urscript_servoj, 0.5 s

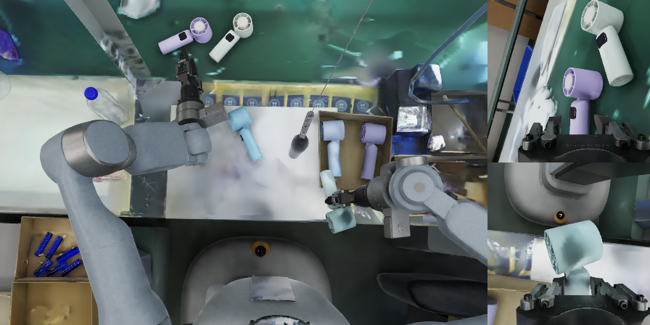R joints 18 13 -61 129 -20 44 -55, 284 -167 129, -3 36 -93, -10 93 36, 32. L joints 143 70 -56 -91 -86 12 -59, 670 214 65, 90 12 -41, -35 -34 -87, 45. Camera 208 42 1285, 14 1 -99, 3 -100 -1
servoj([0.3178, 0.2234, -1.0650, 2.2431, -0.3566, 0.7644, -0.9568]) # right
rq_move(176) # right
servoj([2.5025, 1.2134, -0.9819, -1.5930, -1.5079, 0.2111, -1.0262]) # left
rq_move(144) # left

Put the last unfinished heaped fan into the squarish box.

servoj([1.0776, 0.1855, -1.8714, 2.0730, -0.5335, 0.8109, -0.5941]) # right
rq_move(255) # right
rq_move(141) # left
